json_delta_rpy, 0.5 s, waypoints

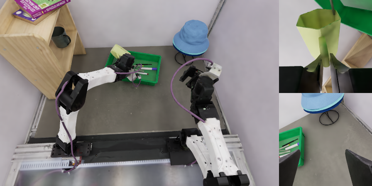R 282 -342 262, 94 -31 -17, -34 -89 -29, 86. L 506 40 163, 85 2 -52, -37 73 -58, 11. Camera -164 -40 861, 51 -3 -86, -5 -100 1

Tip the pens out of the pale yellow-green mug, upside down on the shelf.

{"right": {"position": {"x": 0.0, "y": 0.0, "z": 0.2}}, "left": {"position": {"x": 0.4, "y": 7.2, "z": 8.7}, "rotation": {"roll": 1.0, "pitch": -2.4, "yaw": 2.8}, "grip": 0.00}}
